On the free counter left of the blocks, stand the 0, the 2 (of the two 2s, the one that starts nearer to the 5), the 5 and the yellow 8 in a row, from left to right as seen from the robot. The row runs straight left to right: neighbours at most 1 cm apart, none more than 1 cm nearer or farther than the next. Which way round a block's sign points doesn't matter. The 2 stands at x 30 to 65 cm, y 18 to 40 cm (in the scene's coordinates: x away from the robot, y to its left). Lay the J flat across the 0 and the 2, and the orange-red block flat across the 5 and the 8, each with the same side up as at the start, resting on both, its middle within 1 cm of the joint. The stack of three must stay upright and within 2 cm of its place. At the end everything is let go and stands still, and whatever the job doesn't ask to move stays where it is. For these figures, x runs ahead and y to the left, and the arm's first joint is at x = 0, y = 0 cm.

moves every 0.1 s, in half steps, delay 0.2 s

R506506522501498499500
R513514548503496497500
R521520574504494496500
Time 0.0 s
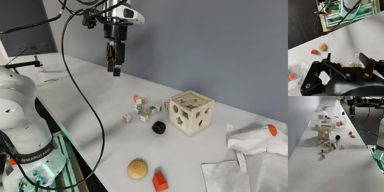C527 R473542370485597482456510589087e375472335

R527526594507492496500
R529528601507492496500
R532528604508494494500
R535524603508494494500
R535520603510494495500
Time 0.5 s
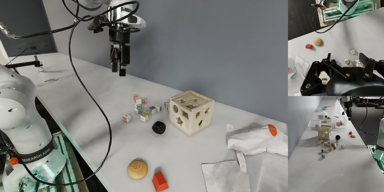C527 R476547382488598483450509586087e379470337

R535520603510494495500
R536520605510494495500
R535520606511494494500
R535520606511494494500
R535520606510494495500
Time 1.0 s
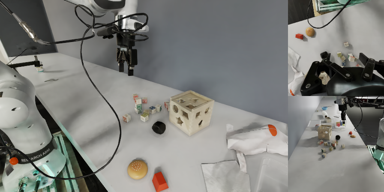C527 R481552399492599487444507583087e387469342

R535520606510492495500
R536520608511492497500
R535520609511492497500
R535520609511494497500
R535520606511494497500
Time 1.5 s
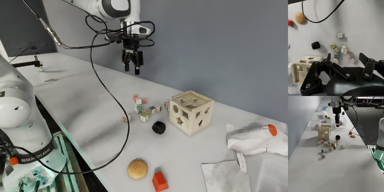C527 R486557418497600492438504578087e396468349

R527514580508496497500
R525512573507496498500
R524508566507498498500
R524506566507498498500
R519504559507498498500
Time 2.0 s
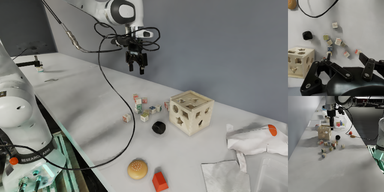C527 R490561430499600495434503575087e403468355

R516504553507500498500
R514502546506500500500
R513502542506502500500
R511500538506502500500
R511500538506502500500
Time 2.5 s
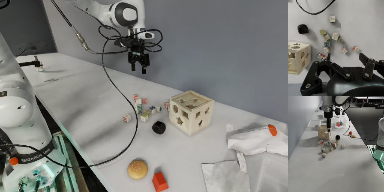C527 R492563437500600497432502573087e407469359

R510500536506502500500
R510500536506502500500
R510498531506502500500
R508498527506502500500
R506496522506502500500
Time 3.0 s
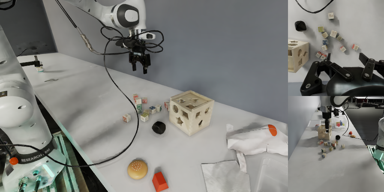C527 R493564441500600497431502573087e409470361

R505494518506502500500
R503494517
R503494517
R503496514
R503498508
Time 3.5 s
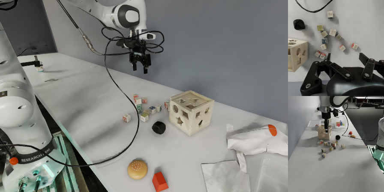C527 R493564443500600499431501573087e410470362

R502500504
hold
hold
hold
hold
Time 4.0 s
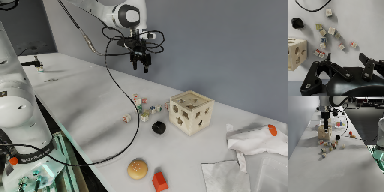C527 R494564444500600500432500573087e410470362

R502512480504500496500
R504524460507500493500
R505540436511498488500
R500548412514496485500
R495550400516494482488
R489548394518494481488
R484546394519492480484
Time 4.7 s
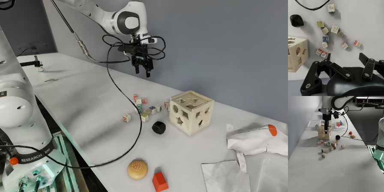C527 R498569440505600505432500574086e408470360

R481546397519492480493
R481548400519490480489
R482548402519490480495
R482550404518490478500
R484552406518490478500
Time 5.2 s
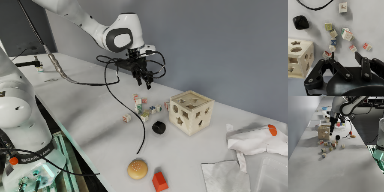C527 R500580423518597518431499572062e401468351

R483554410516490480500
R480554419516490482500
R478540441512490487500
R478540465508492491500
R478540482504492493500
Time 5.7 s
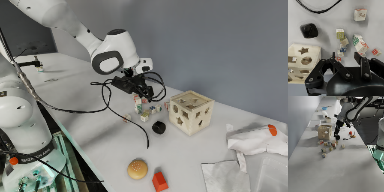C527 R501589409527592528430499572062e399468346

R480540492504492493500
R484542493501492496500
R488540492498492496500
R491536492497492497500
R493532493497494497500
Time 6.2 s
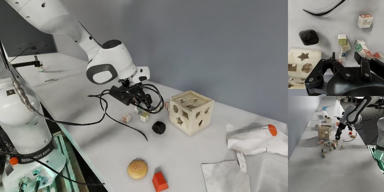C527 R499596407530590532430498571062e403468345

R491528495497494497500
R491526495498494496500
R493526496498494496500
R494522495497494497500
R494516495497492497500
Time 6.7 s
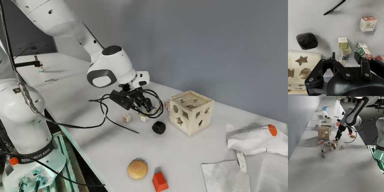C527 R499600406530590532430499571062e407469347

R496510496497492497500
R497506494499494499500
R497502497499494499500
R497502497499494499500
hold
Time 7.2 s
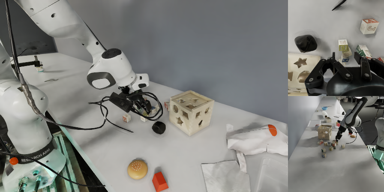C527 R499603406530590532429499570062e409469348

hold
hold
hold
hold
R503516500500498500500
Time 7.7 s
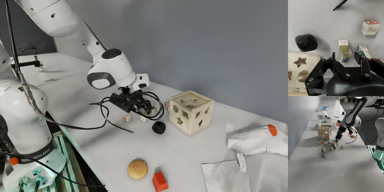C527 R499603406530590532427500569062e409469347

R506528500
R509526503
R512528505
R514524505
R516524504
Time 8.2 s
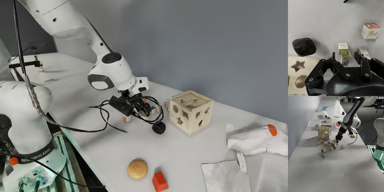C527 R497606405529590533427498568062e413470349

R517514505
R517508505497498494500
R516508507
R513510507
R516506507
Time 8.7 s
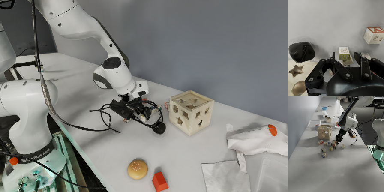C527 R497611405529590532427499568062e415471356

R516506507
R512506505
R507506507
R509502508
R507500510
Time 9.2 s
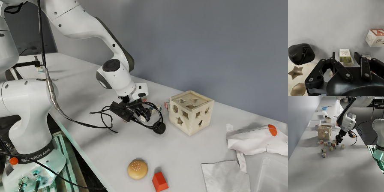C527 R498613405530590531427501568062e412471366

R508498512
R508498512
R506498514
R506498508
R504500504
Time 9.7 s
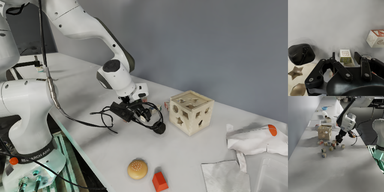C527 R498613405530590531426501568062e411472368

hold
hold
hold
hold
hold
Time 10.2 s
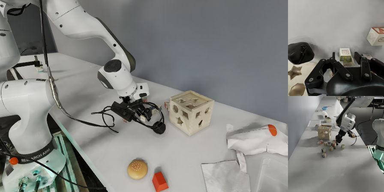C527 R499613406530590532426500568062e411472369

hold
R500500500500500500460
R500500500500500500460
R500500500500500500460
R500498500500500500460
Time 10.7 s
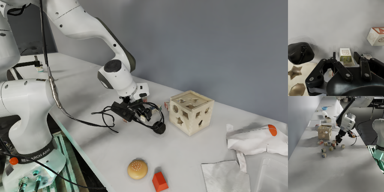C527 R499613406530590532426500568049e411472370

R500498500500500500461
R500498500500500500470
R500474500500500500470
R500452500500500500470
R496424502e493478329
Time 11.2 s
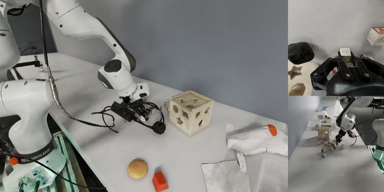C527 R499613406530590532426501567030e411472368

R493398507508502500490e456476325
R492370512511504497490e416476335
R492346514510504493490e383478350
R489360509508504491490e383482380
R475360515504504493490e366486400
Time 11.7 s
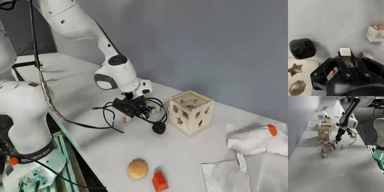C527 R500608406526591531425499566030e411470355

R462368517503504494490e363492421
R449390529
R438414540
R431446553500492500490
R429466562499482501490
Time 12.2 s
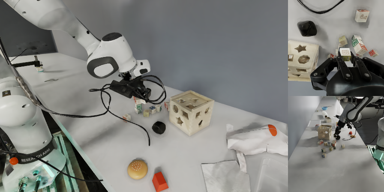C527 R499587412530590533425500566030e398468344

R430484566497470503490
R432494570497460503490
R435500576499452501490
R439504577499448501490
R443510578500446503490
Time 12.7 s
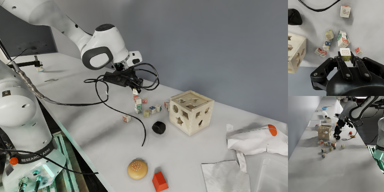C527 R488582424524590537416501554030e392468341

R446518578500446503490
R452524578500446503490
R455530578499446501490
R456534577499446501490
R457538575499444501490
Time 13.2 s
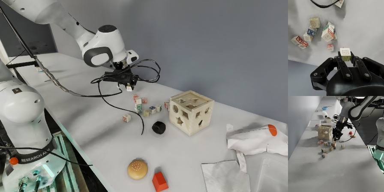C527 R477583438511590543403501523030e397468341

R459542574497444503490
R462544574497446503490
R462546574499446501490
R464550573499446501490
R463558572497446500490
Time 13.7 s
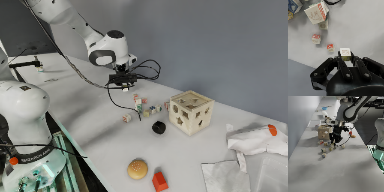C527 R468589450495590544401500488030e405468350

R464562571497446500490
R470568565497448500490
R475568556497454500490
R483560547497464500490
R488554533497472500490
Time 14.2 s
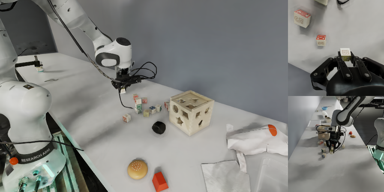C527 R461599461481590540410500456030e409471365

R491546524499478501490
R491540516500482500490
R492532512500486500490
R493528510499490501490
R493518507500494503490
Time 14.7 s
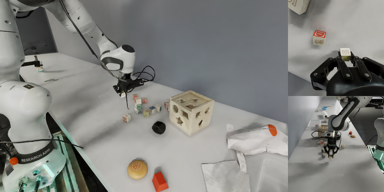C527 R459608466475590536419501442030e412474377

R495516506
R494516503
R494518500
R493518499
R494514500
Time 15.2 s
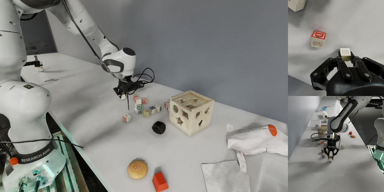C527 R458611466474590535421501439030e413476380

R496508502
R499504501
hold
hold
hold
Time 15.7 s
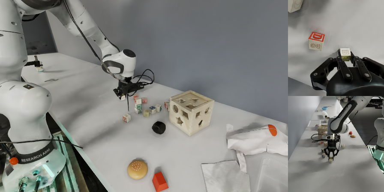C527 R458613466473590535421500439030e413476381

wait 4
R499502499500500500530
R499500499500500500530
R499500499500500500530
R499498499500500500521
R500476500499500499512
R500454500
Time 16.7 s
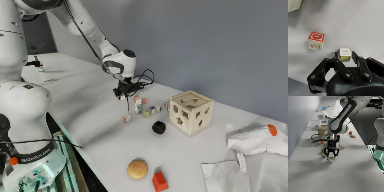C527 R458613466473590535421500439052e413477381

R518438492493514496500
R536426482486526492500
R554430471480538489500
R568442465478542488500
R574458465477546487500
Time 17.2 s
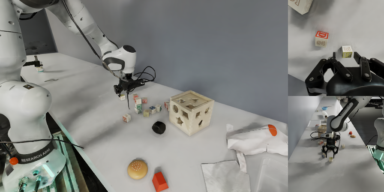C527 R462608466477592533417499444060e413475379

R577472468475548485500
R578482472475548485500
R578486475474548487500
R581492477474548487500
R583498476471546490500
